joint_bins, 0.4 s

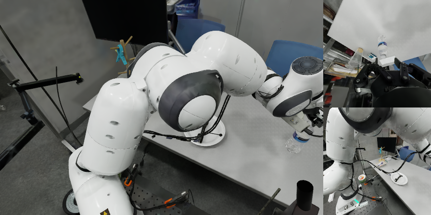R joints -28 29 -10 -102 7 160 -3, 621 -473 257, 39 -32 -87, 62 78 -1, 64. Camera -69 -267 866, 58 40 -71, 50 -86 -8

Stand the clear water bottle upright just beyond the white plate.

126 134 129 139 129 124 127 186
